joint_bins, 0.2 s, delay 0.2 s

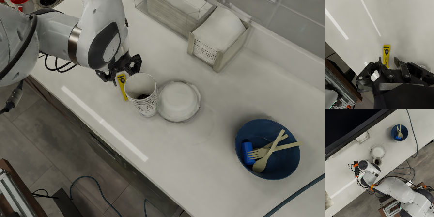R joints -16 19 32 -122 -14 137 140, 552 153 41, 0 0 -100, 92 -40 0, 51. Camera 340 -264 731, 31 33 -89, 72 -69 0

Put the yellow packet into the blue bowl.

129 130 127 128 126 130 129 147
